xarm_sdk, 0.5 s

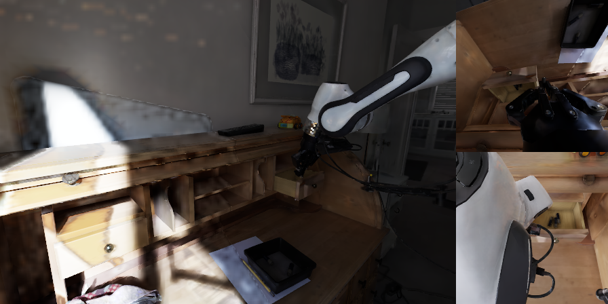R 624 -60 282, 33 -8 -94, 20 98 -1, 10. Camera 179 679 539, 75 -63 -21, -65 -76 0
arm.set_servo_cartesian([624.1, -59.9, 281.5, -179.2, 20.1, 168.7])
arm.set_gripper_position(98)

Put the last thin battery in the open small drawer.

arm.set_servo_cartesian([652.2, -123.6, 294.4, -180.1, 28.4, 168.4])
arm.set_gripper_position(3)
